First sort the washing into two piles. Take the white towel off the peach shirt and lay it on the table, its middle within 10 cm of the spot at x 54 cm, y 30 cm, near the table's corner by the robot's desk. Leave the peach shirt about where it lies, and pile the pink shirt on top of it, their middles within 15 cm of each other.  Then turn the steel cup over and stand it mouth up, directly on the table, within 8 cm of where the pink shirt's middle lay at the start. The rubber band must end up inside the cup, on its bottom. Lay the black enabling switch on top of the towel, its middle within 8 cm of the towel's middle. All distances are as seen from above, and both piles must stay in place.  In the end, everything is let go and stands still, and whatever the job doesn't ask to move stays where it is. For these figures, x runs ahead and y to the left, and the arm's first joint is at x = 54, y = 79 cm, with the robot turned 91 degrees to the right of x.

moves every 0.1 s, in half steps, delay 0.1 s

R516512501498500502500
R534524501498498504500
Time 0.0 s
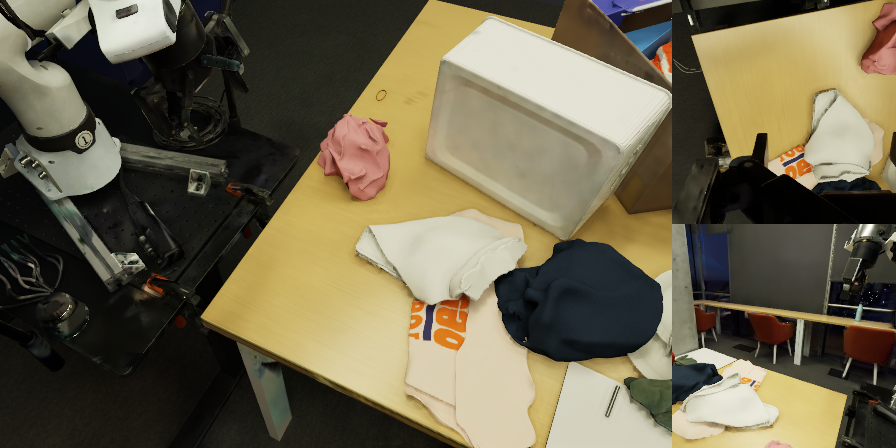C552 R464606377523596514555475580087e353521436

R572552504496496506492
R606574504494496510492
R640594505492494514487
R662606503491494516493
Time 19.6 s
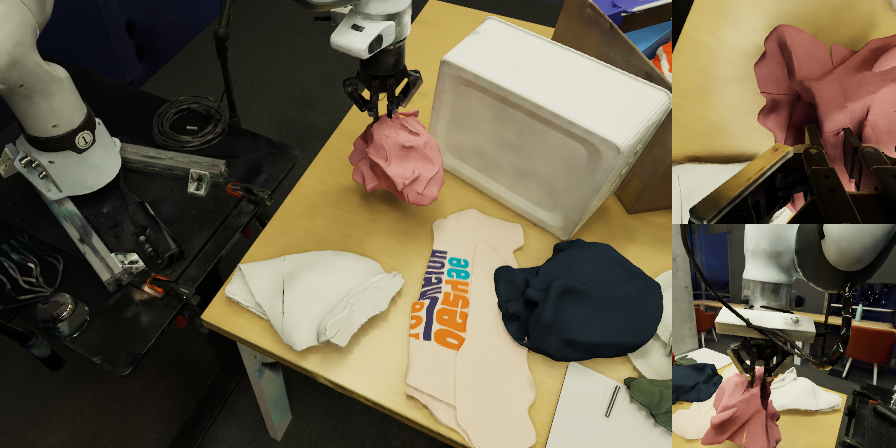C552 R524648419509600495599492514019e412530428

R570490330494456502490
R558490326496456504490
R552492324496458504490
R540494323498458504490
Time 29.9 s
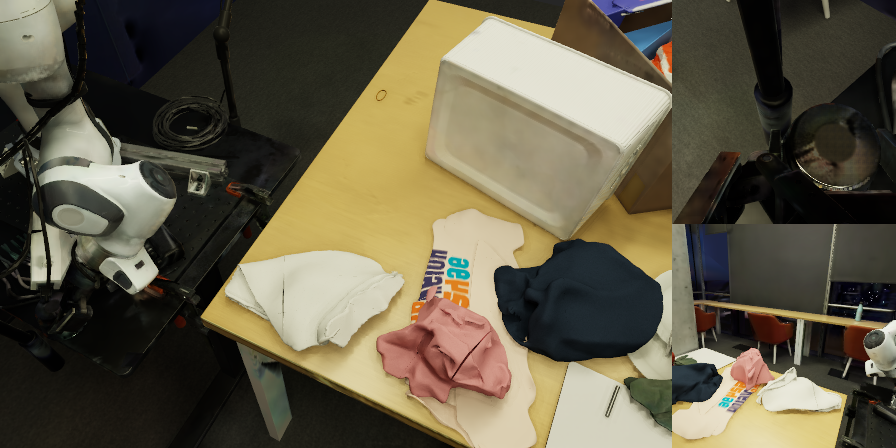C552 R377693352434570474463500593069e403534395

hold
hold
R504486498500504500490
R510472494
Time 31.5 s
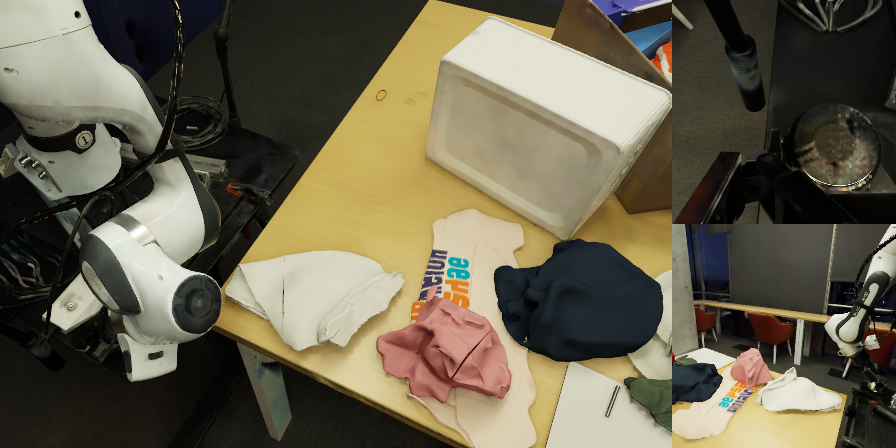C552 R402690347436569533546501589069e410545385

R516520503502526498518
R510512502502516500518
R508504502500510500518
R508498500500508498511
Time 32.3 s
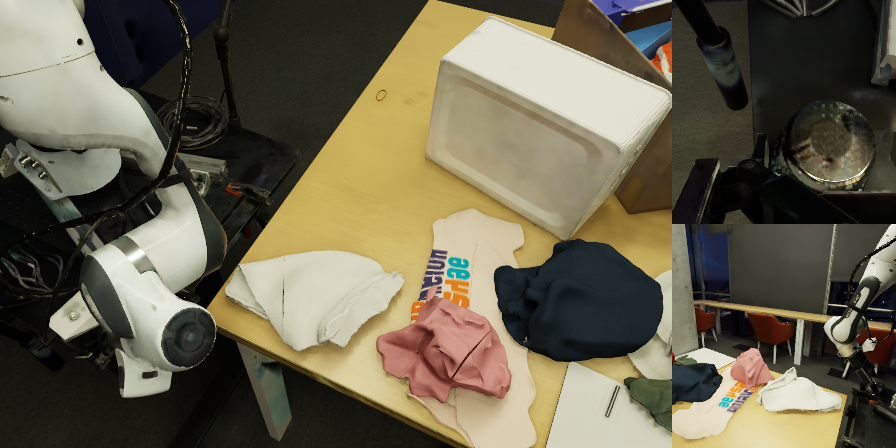C552 R404693348439569539554500584087e411548382

R500498500
hold
hold
hold
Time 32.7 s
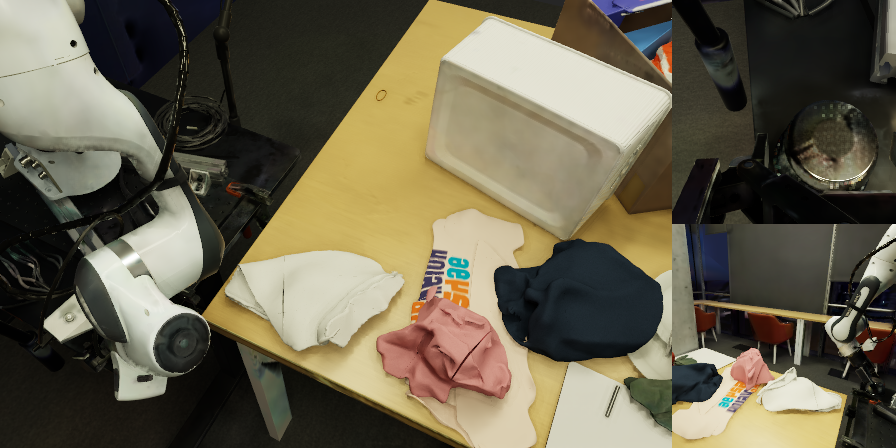C552 R403693347440569540556500583087e410548381

R500498502508498510500
R498498502513500520500
R496502500523498535500
R498512496530498547500
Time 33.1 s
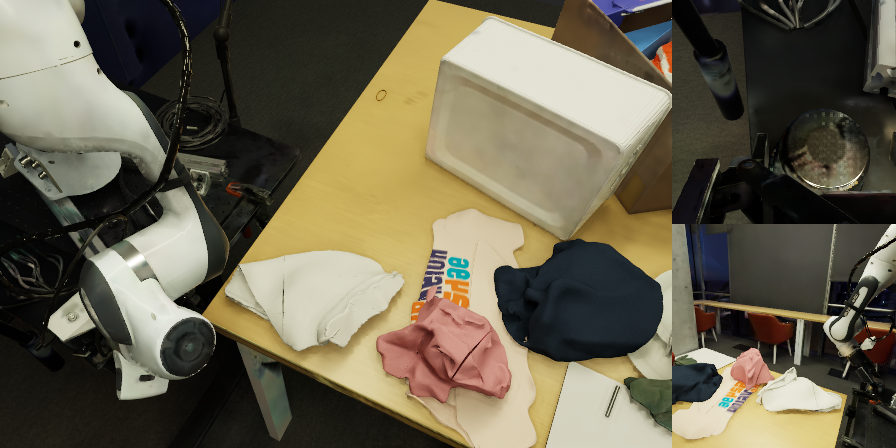C552 R403690349436562544556499583087e413552380

R498522492536498557500
R500530490538496561500
R500536486538496563500
R499536484538496563500
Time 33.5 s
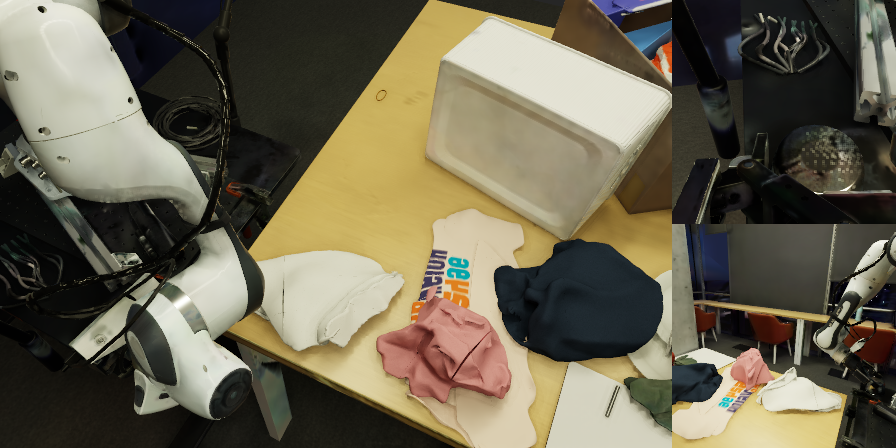C552 R402689351423533554557498582087e420569374

R499532480534494555500
R499530476528494547500
R497524470519492531500
R497516466511492516500
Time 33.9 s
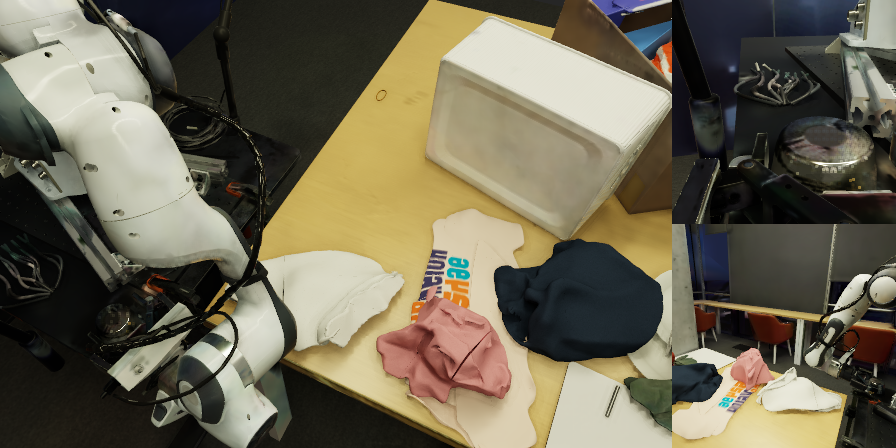C552 R402692353419504559559499581087e426591371

R495508466504490508500
R495500466502490504500
R495496470502490502460
R491498474502490502460
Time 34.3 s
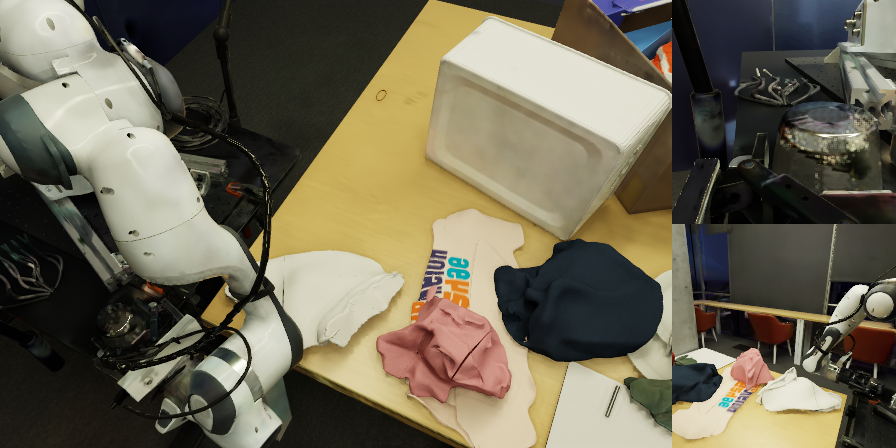C552 R403693352419501558558500581085e426599371

R491502480502492502460
R490504490502494502460
R492506496500496502460
R496506498500498500460
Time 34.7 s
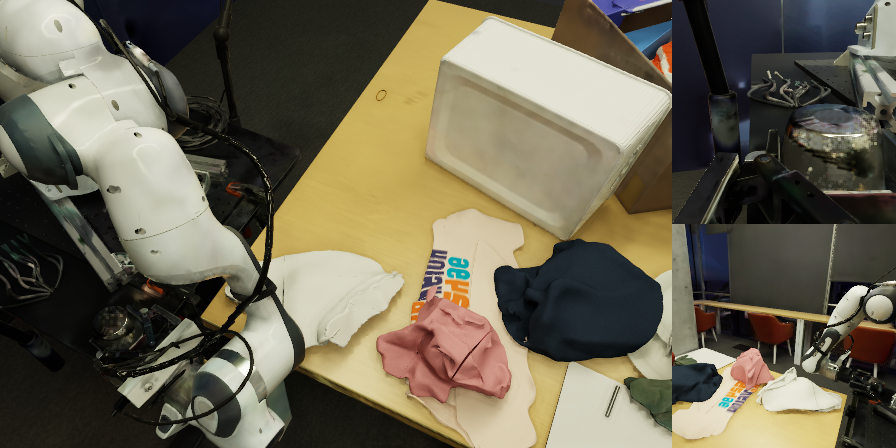C552 R402692349417499555555500583072e427600371

R498506500500500500460
R498506500
R498506500
R498506500
R498506500
R498506500
R500506500
R500506500
R500506500
R500506500
R500506500
R500506500
R500506500
R502486500498500494490
R504466502498500492490
R510422504501502482490
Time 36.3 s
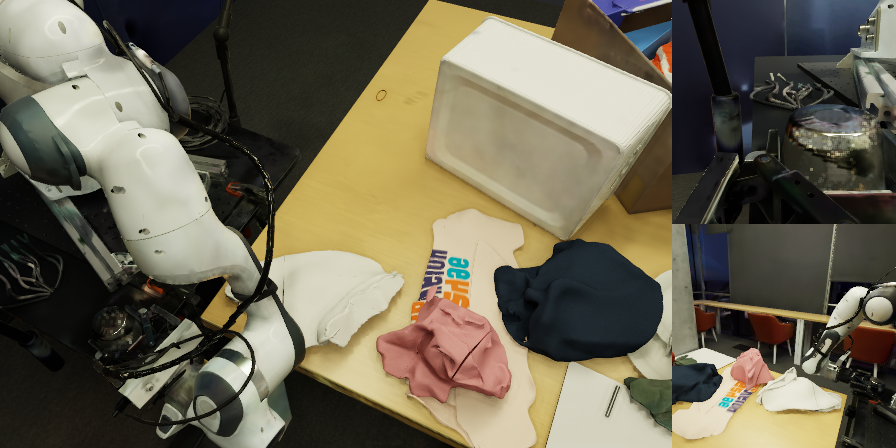C552 R402692348416499555555500584072e427599372

R518378511503502474490
R539342537515506456490
R556324566528512441490
R580338609546516426490
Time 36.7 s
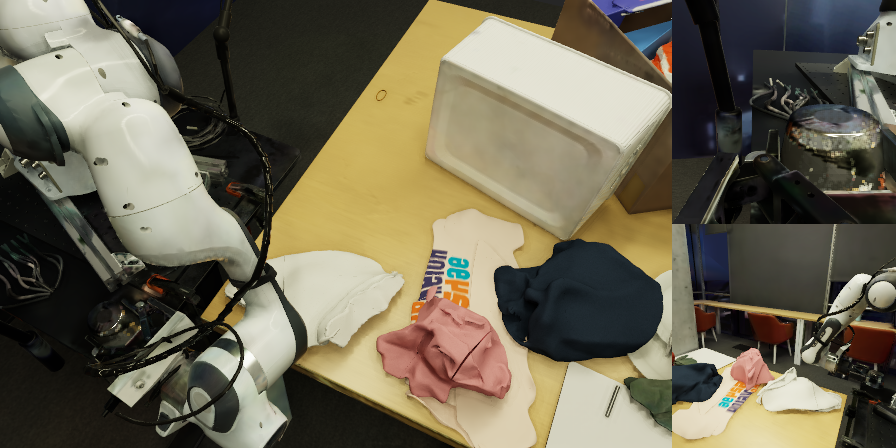C552 R406681347417506556555489583072e426588372

R595360641557520414490
R605392660561516408490
R607416668561514404490
R610436668557508402490
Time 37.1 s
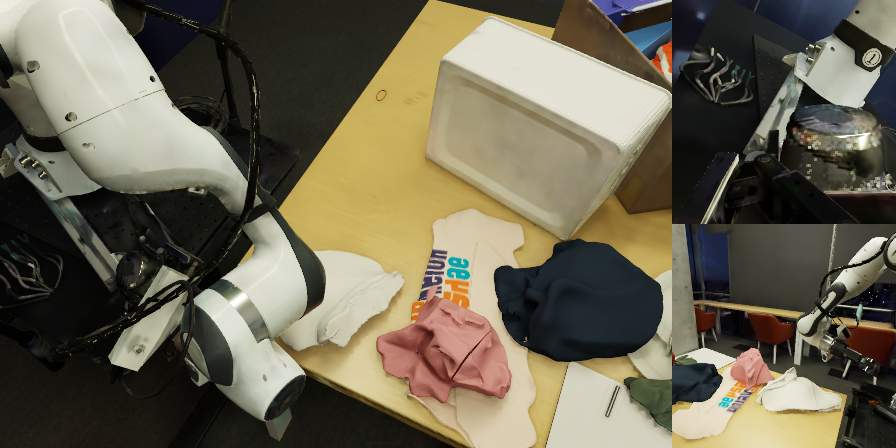C552 R425663364430523567544440567072e420564377

R612446668553506402490
R615454666547504402490
R615458664545502401490
R615464662541500401490
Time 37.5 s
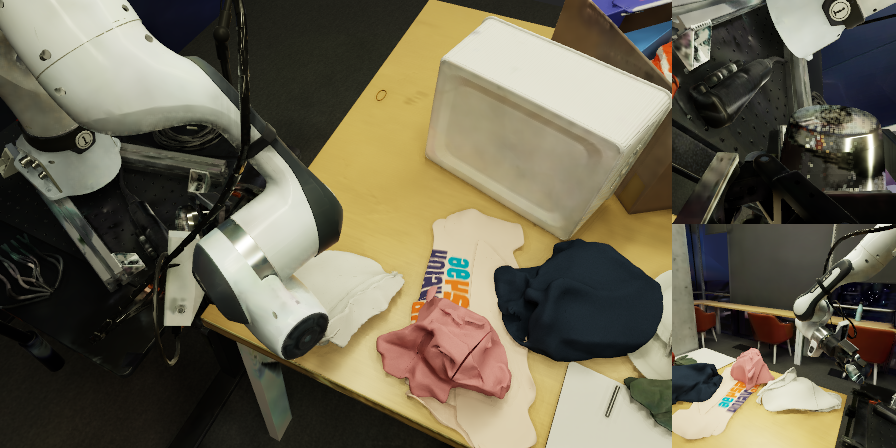C552 R445659385446535576506411545072e415553381

R613470660537498403490
R611478658533496405490
R611484658529492407490
R609494656525490409490
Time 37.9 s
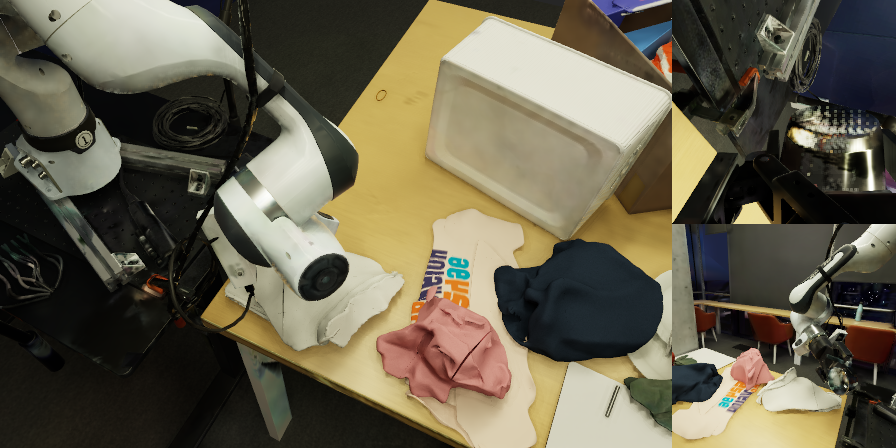C552 R466659405463543583459413527071e414547385

R609500654521488409490
R609508652517486409490
R609514648515484408490
R607524646513484412490
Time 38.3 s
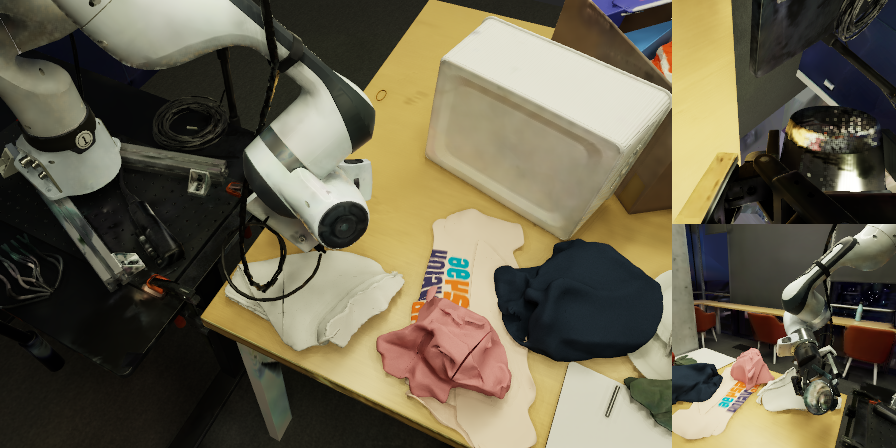C552 R483662423477548585425436516071e415547388

R607534644513484416490
R598554633513484424490
R588572623512486432490
R573594602512486446490
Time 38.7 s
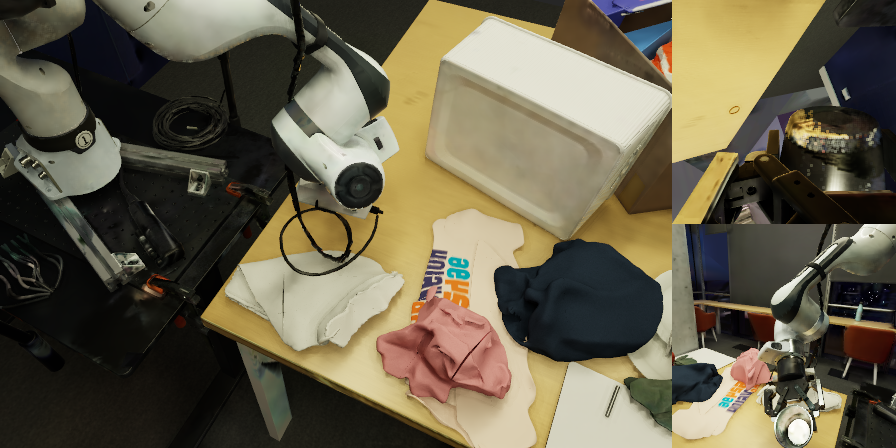C552 R502670444492551586403477504071e422552389

R567606586513488456490
R556604568513492468490
R546598556513494476490
R531574539511496484490
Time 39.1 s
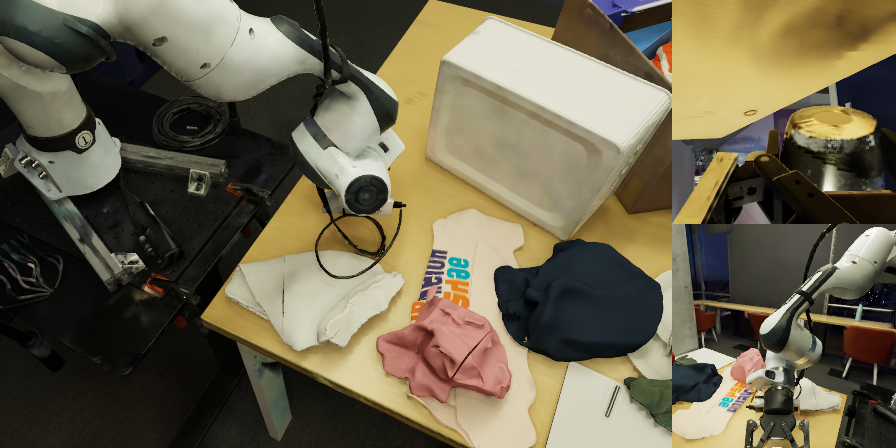C552 R509687453497548588400496498071e430566387

R519554527508498490490
R511526516504498496490
R506506512
R502492512
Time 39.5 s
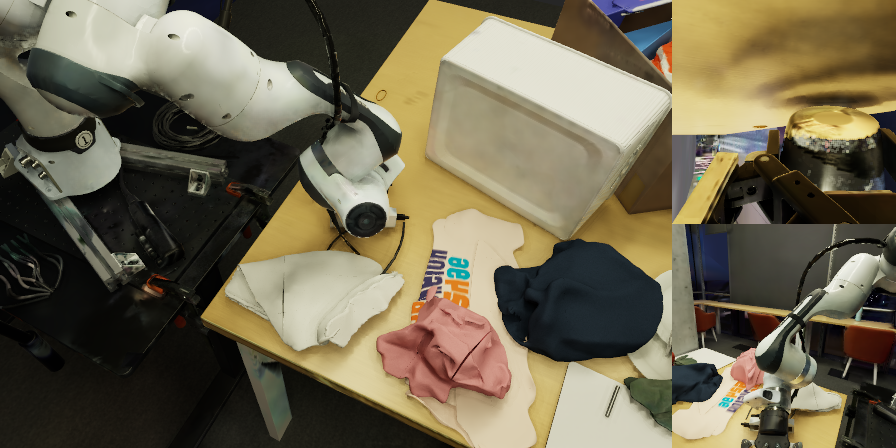C552 R512695455499544590400500499071e434576385

R498490514
R495492516496494500490
R494492514
R494492510
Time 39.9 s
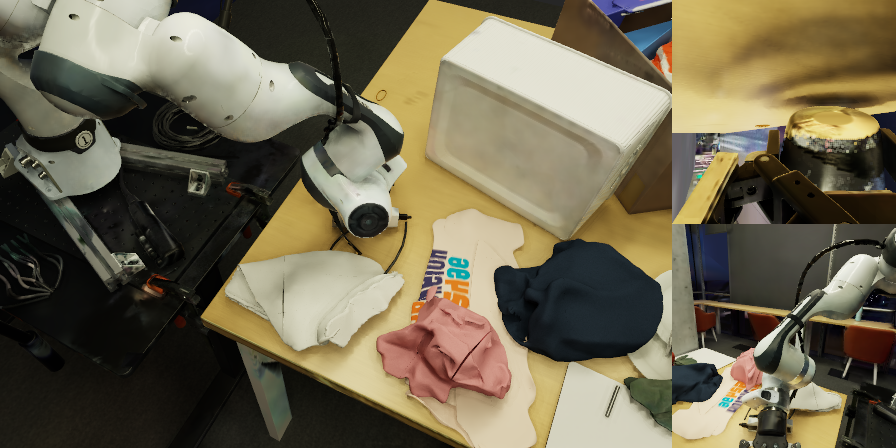C552 R513695456499544590400500498071e434576385

R494492502
R494492496
R494494492
R492496494
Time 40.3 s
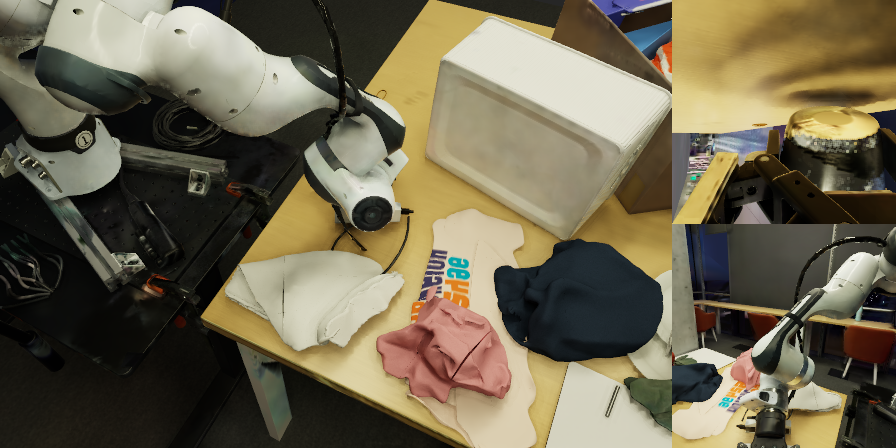C552 R513694457498545589400501497071e435575386

R490498498
R490500502
R492500504
R496498502
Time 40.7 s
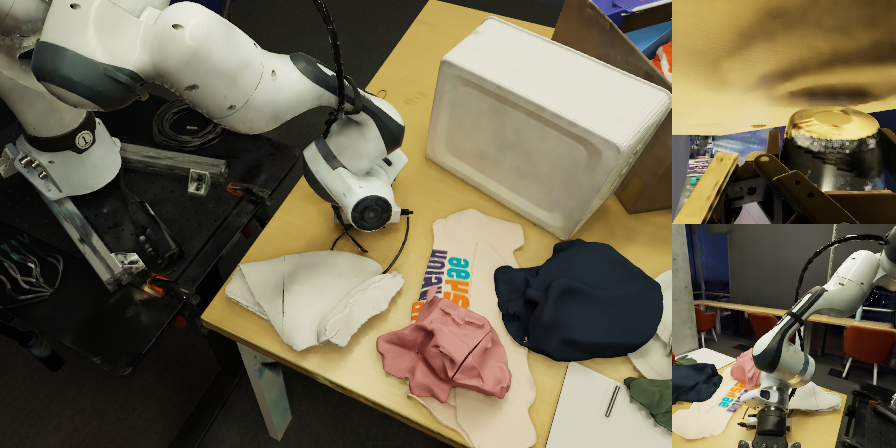C552 R512694456497546589400500497071e435574386

hold
hold
hold
hold
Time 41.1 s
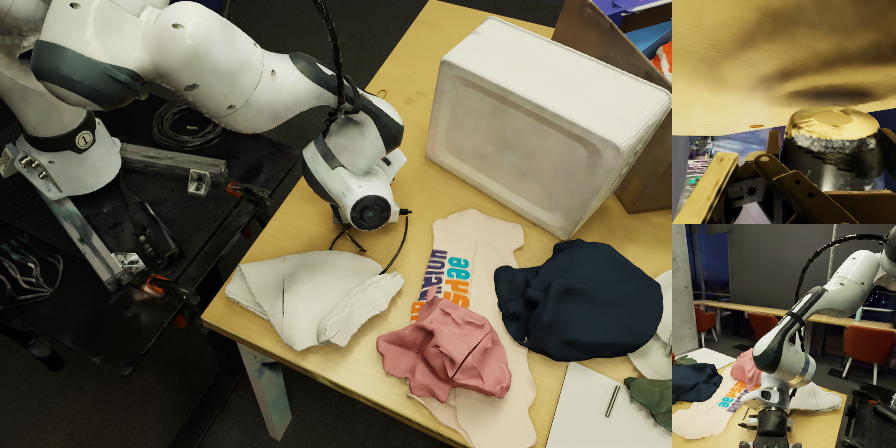C552 R512694456497546589400500497071e434574386

hold
hold
hold
R500500500502502500516
R500500500502502500516
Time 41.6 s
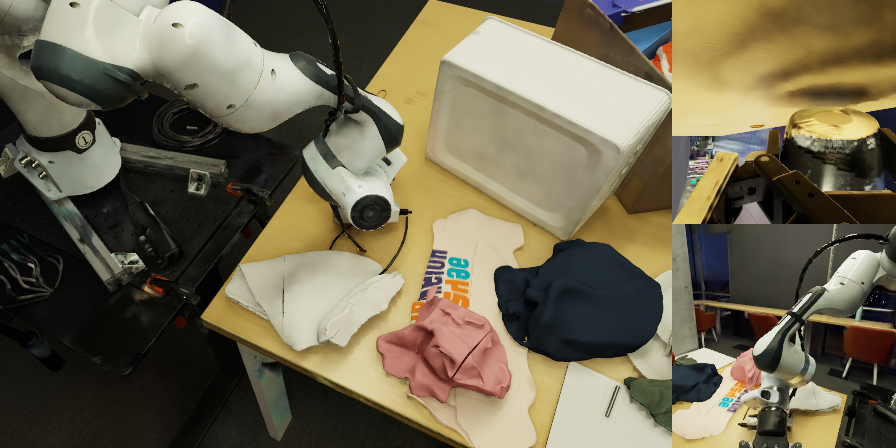C552 R512694456497546589400500497071e434574386

R500500500502502500516
R502500502502500500510
R502500504
R502500504
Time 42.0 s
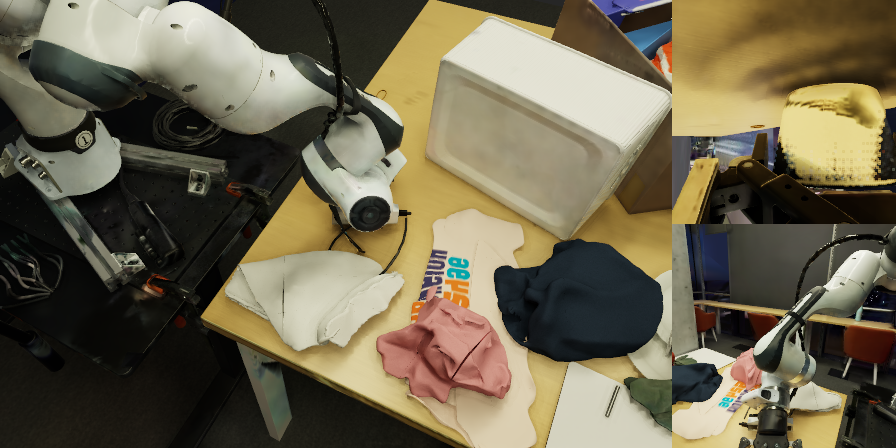C552 R512694456497546589400500497087e434574386

R502500504
R502500504
R502500504
R502500504
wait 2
R502490488500502500500
R503476474498502500500
R500450454492498498500
R492426436486494496500
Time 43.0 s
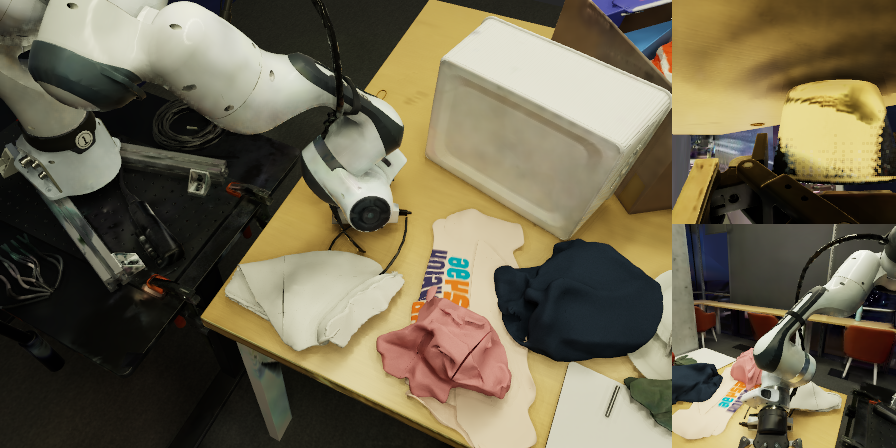C552 R512692455498545589400500497087e433572386

R470416451470480491494
R443414474456466487494
R414418511439450482490
R393422536427438478494
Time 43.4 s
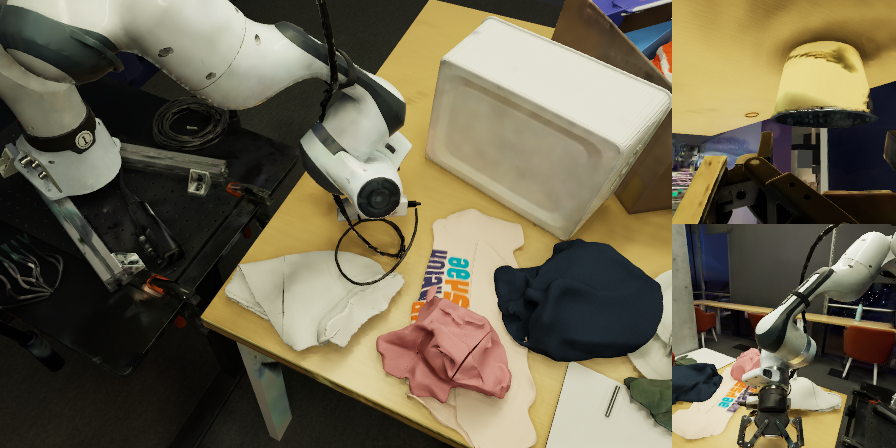C552 R509681449490556582401505485080e429560391

R404440547419430469489
R422454547419426461494
R461480543426422454489
R495502538436420450494
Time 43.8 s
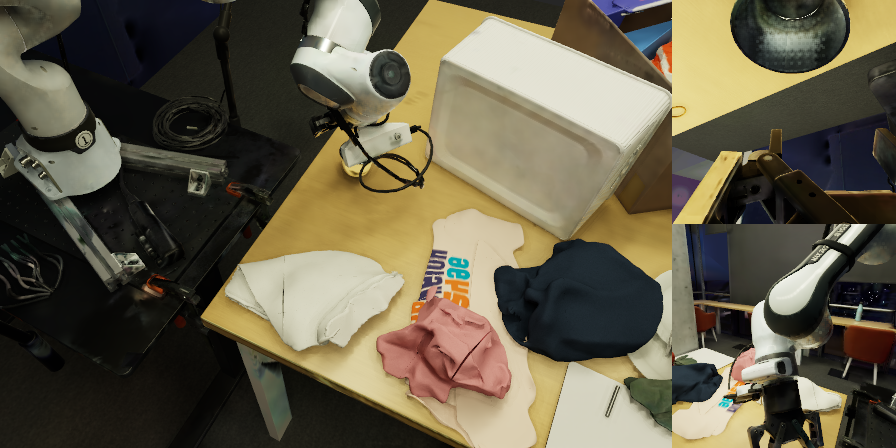C552 R498674458476580555413508451068e425545406

R533530535446418448490
R559548534454416448495
R573556534460418451491
R583558539465422455495
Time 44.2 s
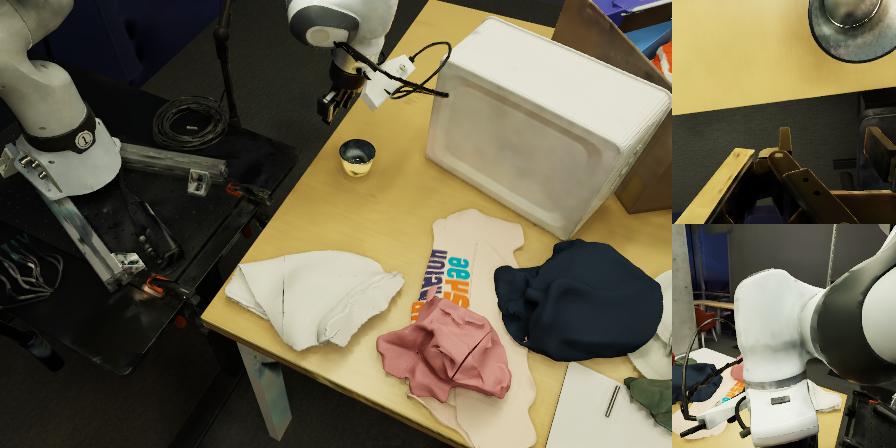C552 R501678467484598515450505413056e425540422

R577548535475438463495
R569540530483452471500
R554528516491472482500
R540516505494484488500
